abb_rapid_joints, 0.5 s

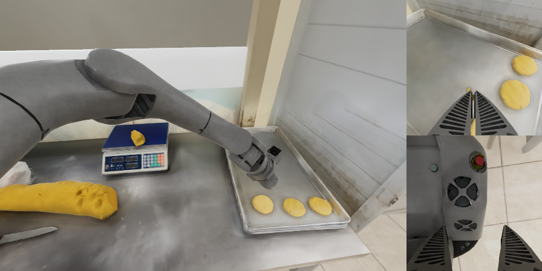R joints -86 0 0 -69 0 -34 1, -23 -230 -401, -2 0 -100, 0 -100 0, 119. L joints -47 -1 124 -90 -124 15 26, 490 -258 86, 33 -48 -81, -82 -57 0, 5. Base. Camera 55 23 648, 81 -1 -59, -1 -100 0
T_ROB_R: MoveAbsJ [-86.0,0.0,0.3,-68.8,-0.3,-34.0,0.6], vmax, fine, tool0;
T_ROB_R: g_MoveTo 119.3;
T_ROB_L: MoveAbsJ [-47.2,-1.4,124.0,-89.6,-124.4,14.7,26.1], vmax, fine, tool0;
T_ROB_L: g_MoveTo 4.7;
Set_base [0.0,0.0,0.0];

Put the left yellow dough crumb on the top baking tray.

T_ROB_R: g_MoveTo 119.2;
T_ROB_L: MoveAbsJ [-45.1,-2.4,125.3,-87.8,-123.2,13.5,25.9], vmax, fine, tool0;
T_ROB_L: g_MoveTo 2.8;
